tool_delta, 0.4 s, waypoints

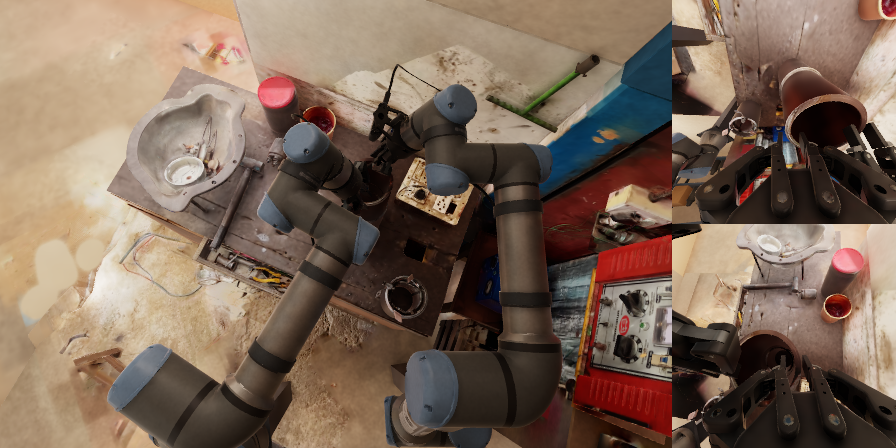R 96 882 403, -41 91 5, 28 7 96, 28. L 71 878 295, 41 91 -5, 28 -8 96, 28. Camera 1248, 0 97 26, 100 0 0

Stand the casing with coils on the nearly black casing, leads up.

R481481466501500491501 L494490478498500491501
